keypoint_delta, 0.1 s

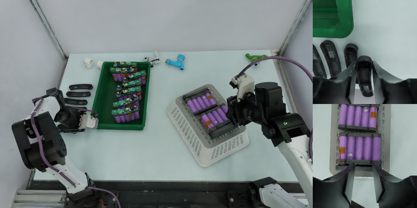R 224 725 423, -37 63 69, 88 0 47, 31. L -401 916 472, 23 97 10, -6 11 -99, 25. Camera 963, -5 84 54, 100 6 0

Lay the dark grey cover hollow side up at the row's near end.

R500500500504500502496500498 L497502494496498517493505468
